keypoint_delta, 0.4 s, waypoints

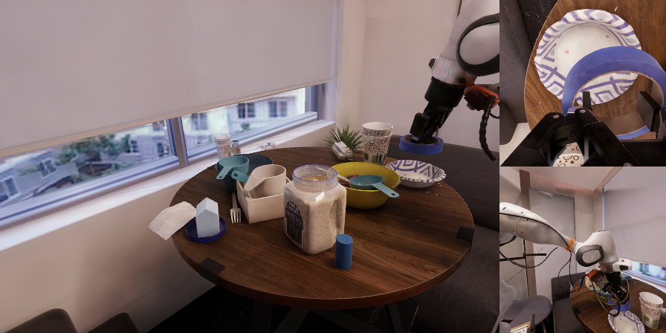R 428 267 743, -16 96 24, -82 1 -58, 49. Camera 393, -3 38 93, 100 7 0

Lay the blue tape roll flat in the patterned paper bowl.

R509509517515499511483499490
